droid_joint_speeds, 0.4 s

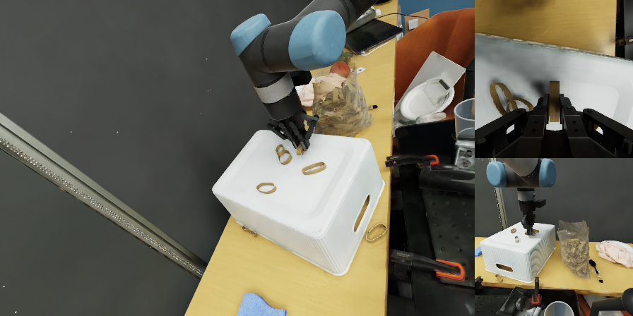R joints -191 -71 101 -119 -90 75, 592 20 191, -1 0 -100, -100 -7 1, 11. Camera 295 380 577, 70 -43 -57, -71 -52 -48

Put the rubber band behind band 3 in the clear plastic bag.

[0.00, -0.01, -0.02, 0.03, 0.00, 0.00, 0.91]
